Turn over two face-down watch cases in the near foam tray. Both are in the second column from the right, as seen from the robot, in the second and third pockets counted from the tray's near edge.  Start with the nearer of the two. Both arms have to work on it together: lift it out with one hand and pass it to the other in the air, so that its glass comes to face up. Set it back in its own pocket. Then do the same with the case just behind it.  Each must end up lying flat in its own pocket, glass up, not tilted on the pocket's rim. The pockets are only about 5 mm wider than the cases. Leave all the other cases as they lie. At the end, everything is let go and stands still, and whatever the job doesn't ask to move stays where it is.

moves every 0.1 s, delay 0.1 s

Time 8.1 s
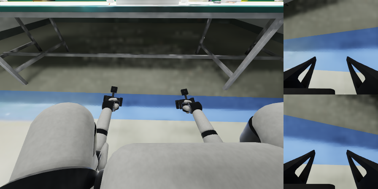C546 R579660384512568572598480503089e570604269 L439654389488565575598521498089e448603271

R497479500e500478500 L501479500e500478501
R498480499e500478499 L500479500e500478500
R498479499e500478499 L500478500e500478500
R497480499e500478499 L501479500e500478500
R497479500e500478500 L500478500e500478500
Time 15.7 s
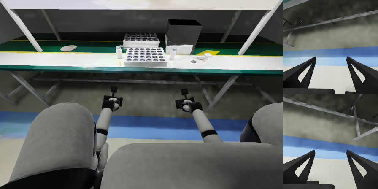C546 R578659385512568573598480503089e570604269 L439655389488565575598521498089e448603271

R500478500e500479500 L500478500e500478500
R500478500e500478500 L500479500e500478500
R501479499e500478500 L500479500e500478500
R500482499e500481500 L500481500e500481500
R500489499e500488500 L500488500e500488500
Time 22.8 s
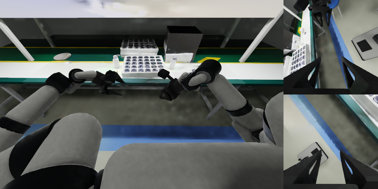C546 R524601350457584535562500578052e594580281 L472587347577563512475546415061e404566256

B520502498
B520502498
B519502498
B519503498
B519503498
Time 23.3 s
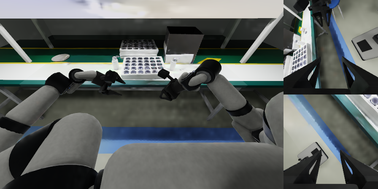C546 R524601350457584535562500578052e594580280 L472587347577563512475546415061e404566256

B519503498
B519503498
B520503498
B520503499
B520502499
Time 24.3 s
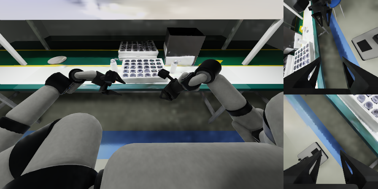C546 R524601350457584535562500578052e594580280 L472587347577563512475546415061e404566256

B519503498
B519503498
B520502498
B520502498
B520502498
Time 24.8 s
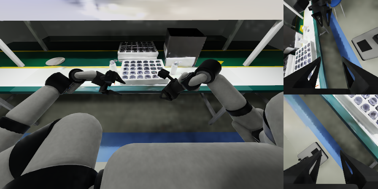C546 R524601350457584535562500578052e594580280 L472587347577563512475546415061e404566256

B520503498
B519503498
B519503498
B519503498
B519502498
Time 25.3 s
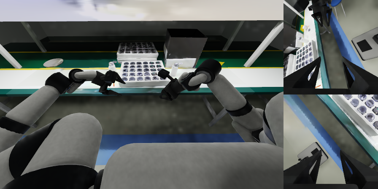C546 R524601350457584535562500578052e594580280 L472587347577563512475546415061e404566256

B519502498
B519502498
B519503498
B519503498
B520503498
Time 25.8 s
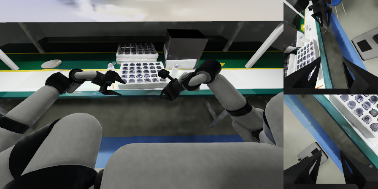C546 R524601350457584535562500578052e594580281 L472587347577563512475546415061e404566256

B520503498
B520503498
B519502498
B519502498
B519502498
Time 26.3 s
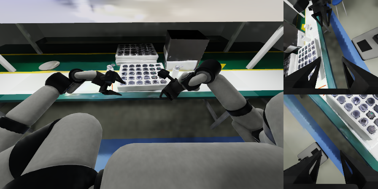C546 R524601350457584535562500578052e594580280 L472587347577563512475546415061e404566256

B519503498
B519503498
B519503498
B519503498
B520502498
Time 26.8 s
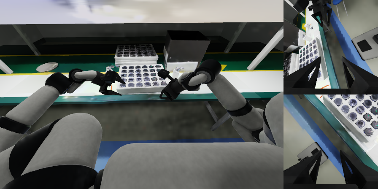C546 R524601350457584535562500578052e594580280 L472587347577563512475546415061e404566256

B520502498
B520502498
B519503498
B519503498
B519503498
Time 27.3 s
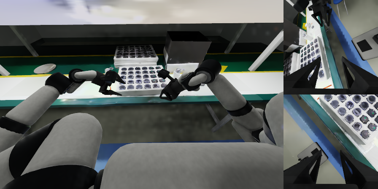C546 R524601350457584535562500578052e594580280 L472587347577563512475546415061e404566256

B519503498
B519502498
B519502498
B519502498
B520502498
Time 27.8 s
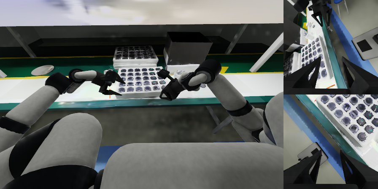C546 R524601350457584535562500578052e594580281 L472587347577563512475546415061e404566256

B520503498
B520503498
B519503498
B519502498
B519502498
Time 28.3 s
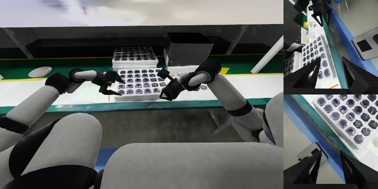C546 R524601350457584535562500578052e594580280 L472587347577563512475546415061e404566256

B519502498
B519502498
B519502498
B519503498
B519503498
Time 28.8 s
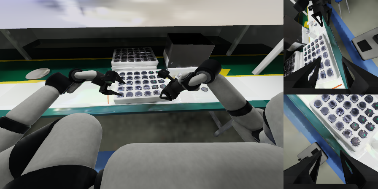C546 R524601350457584535562500578052e594580281 L472587347577563512475546415061e404566256

B520503498
B520502498
B520502498
B519502498
B519502498
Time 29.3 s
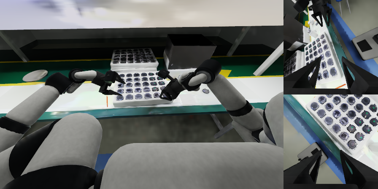C546 R524601350457584535562500578052e594580280 L472587347577563512475546415061e404566256

B519502498
B519502498
B520502499
B520502499
B520502498
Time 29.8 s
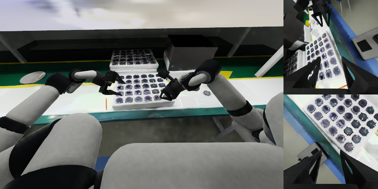C546 R524601350457584535562500578052e594580280 L472587347577563512475546415061e404566256

B519502498
B519502498
B519502498
B519502498
B519502498
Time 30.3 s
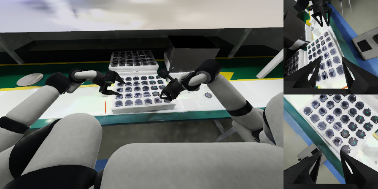C546 R524601350457584535562500578052e594580280 L472587347577563512475546415061e404566256

B519502498
B519502498
B520502498
B520502498
B520502498
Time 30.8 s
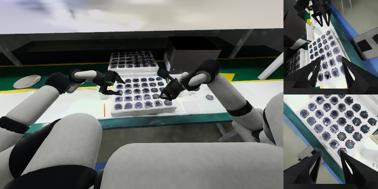C546 R524601350457584535562500578052e594580280 L472587347577563512475546415061e404566256

B519502498
B519502498
B519502498
B519502498
B520502498
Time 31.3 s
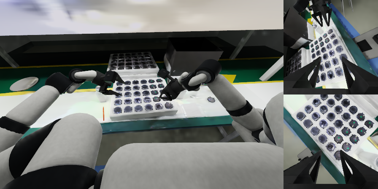C546 R524601350457584535562500578052e594580280 L472587347577563512475546415061e404566256

B520502498
B519501498
B519501498
B519501498
B519501498
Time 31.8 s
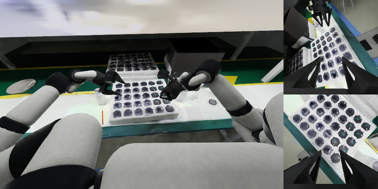C546 R524601350457584535562500578052e594580281 L472587347577563512475546415061e404566256

B520501498
B520501498
B520501498
B520501498
B519501498
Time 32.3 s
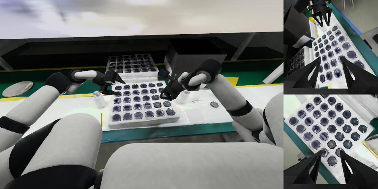C546 R524601350457584535562500578052e594580280 L472587347577563512475546415061e404566255

B514500499
B509500499
hold
hold
hold
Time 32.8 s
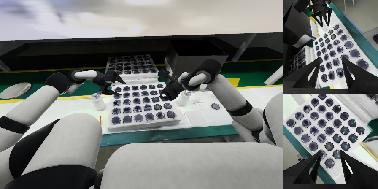C546 R524601350457584535562500578052e594580281 L472587347577563512475546415061e404566256

hold
R493508502
R486516503499499500500
R488525503e502493502
R495524505e508488499
R501523502
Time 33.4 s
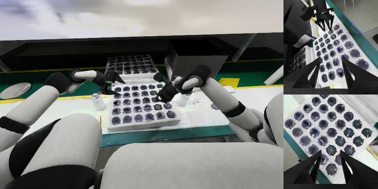C546 R519610351456583533561501579052e593580281 L472587347577563512475546415061e404566256

R500519501
R500515501
R501514500e507487501
R501513499e508485502
R503508501
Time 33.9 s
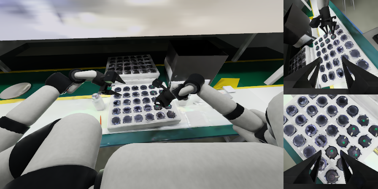C546 R518619350456584532561502579052e596577280 L472587347577563512475546415061e404566256

R502504503
R501506501
R501508499
R501508499e502494501
R500505499e502494501
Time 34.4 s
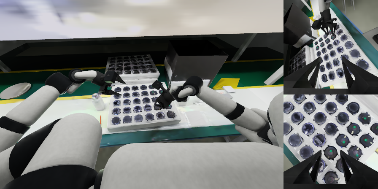C546 R518621351456583533561501579052e597575280 L472587347577563512475546415061e404566256

R502502500
R501497502
R501498501
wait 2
R501502501
R501505501
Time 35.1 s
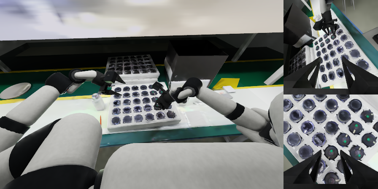C546 R518621351456583533561501579052e597574280 L472587347577563512475546415061e404566256

R501505500
R501506499
R501507499
R501508498
R500507498
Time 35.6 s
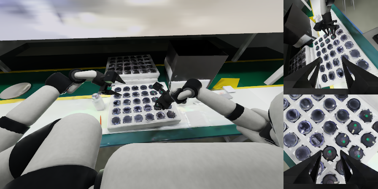C546 R519623352457583535562499578052e597574280 L472587347577563512475546415061e404566256

R500508497
R500506496
R499505496
R499503497
R499503497
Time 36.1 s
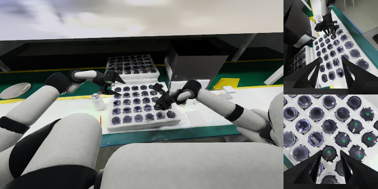C546 R520625352457583535562499578052e597574280 L472587347577563512475546415061e404566256

R499502497
R498502497
R499502498
hold
hold
hold
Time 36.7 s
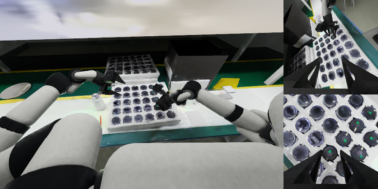C546 R519626352457584534562500579052e597575280 L472587347577563512475546415061e404566256

hold
R499502499
R499505498
R500506498
R500504499
R500503500
R500503500
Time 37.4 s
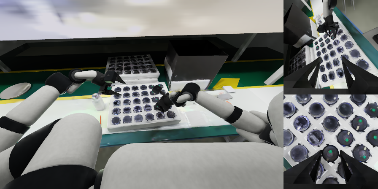C546 R519628351457584534562500579052e597575279 L472587347577563512475546415061e404566256

R500504500
R500503500
hold
hold
hold
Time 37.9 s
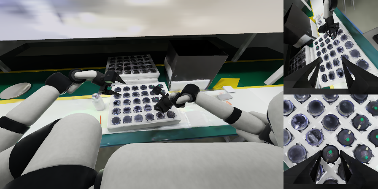C546 R519630351457584534562500579052e597576279 L472587347577563512475546415061e404566256

hold
R500499500500499499495
R500499500500499499495
R501499500500500500490
R501499500500500500490
R501498501500500500495
R500498501500500500495
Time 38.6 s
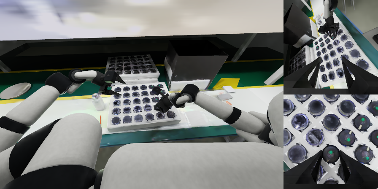C546 R519630351457584534561500579048e597576279 L472587347577563512475546415061e404566256

R500496501500500500495
R501494502500500500505
R501491503
R501490503
R501489503
R501486503
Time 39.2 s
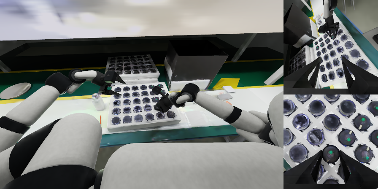C546 R519629351457584532561501579048e597575280 L472587347577563512475546415061e404566256

R500483502
R500481502
R500478502499501505500 L505499498500499497500
R500474503498501511500 L510499496500499494500
R501471502496502517500e515487491 L517500493500498489500e503509492
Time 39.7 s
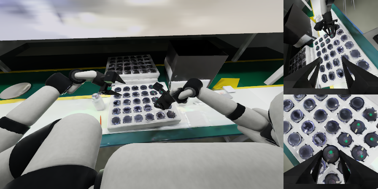C546 R519620352451581531561507579048e599573279 L473587347578561512477547415061e405567255

R499471496493502521500 L521499493501498486500e504512491
R500468497492502523500 L524500492501498484500
R498467497492502525500 L526500492500497483500
R497470495491502526500 L526499493501497483500
R497472494491501526500 L525498494501497483500
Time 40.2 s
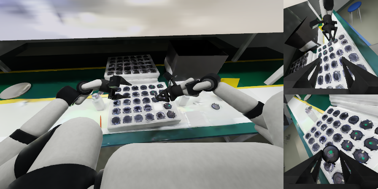C546 R518604351421557523553543573048e605570273 L484588344591537517495552414061e408575251

R498475495491502526500 L525497496501497483500
R500477497491502526500 L525497497502497483500
R500481496490502526500e502506487 L524496498502497483500
R499482496490503526500e500508487 L522496500502497484500e515518498
R499483496491503526500 L521496502501496484500e517518500
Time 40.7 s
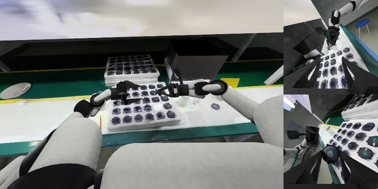C546 R516592348403517519526574562048e606574266 L497588341597509522514551415061e415586248

R499484497491502527500 L520496504501496484500
R499488497492502524500 L521494505502497490500
R498489498493502521500 L521496506501499497500
R499491499495502516500 L517494506
R500493500496502512500 L512494505
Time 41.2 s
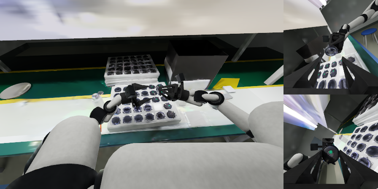C546 R516587347404483522497586551048e604581261 L507587342597495524523549416061e422593249

R500495499498501507500 L506497504
R500497500 L502498502
R500497501 Le497496502
R500497501
R500497501
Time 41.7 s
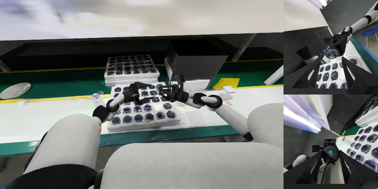C546 R516587347405478523492587549048e603583260 L509587343597495525524549416061e423594251

R500496501
R500497500
R500497500
R500498500
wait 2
L506500502
L511500503
L508498503
L506496503
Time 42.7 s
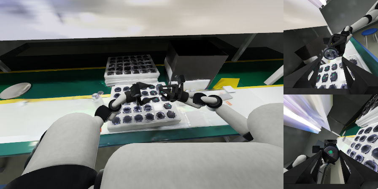C546 R516586347405478524492587549048e603583260 L511587344597495524524549416061e424594253

L508498503
L509498503
L507497504e500498506
L504498503e498496505
L504498502
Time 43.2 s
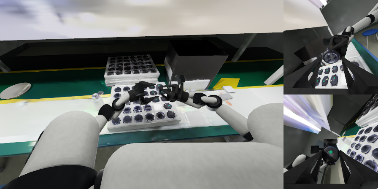C546 R516586347405478524492587549048e603583260 L515586345597494525524549416061e425595255

L505500502
L505499501
L502498502
L501498501
L501498501500499499495
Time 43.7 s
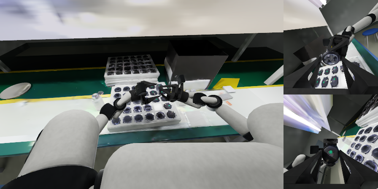C546 R516586347405478524492587549048e603583260 L516587345597495525524549416061e425594256

L500498501500499499495
L500499500500500500490e498497502
L500499500500500500490e497496502
L500499500500500500490
L499499501500500500490
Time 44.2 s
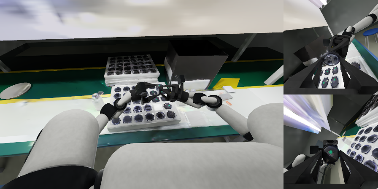C546 R516586347405478524492587549048e603583260 L517587345597495525524549416048e425594256

L500499500500500500495
L500500500500500500495
L499499500500500500495
L499499500500500500505
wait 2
R500499499500500500515
